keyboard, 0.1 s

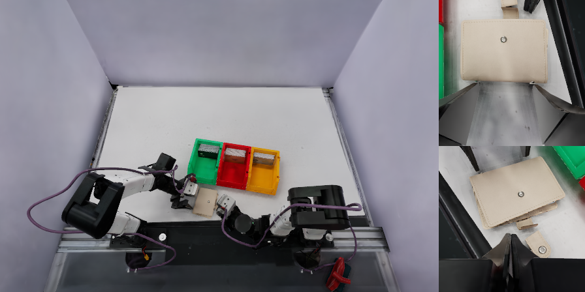R 4 938 261, -74 41 53, 58 -3 82, 0. L -99 931 316, 80 58 -16, -21 1 -98, 67. Camera 957, 0 86 52, 100 -1 0

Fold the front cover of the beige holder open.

L> x1
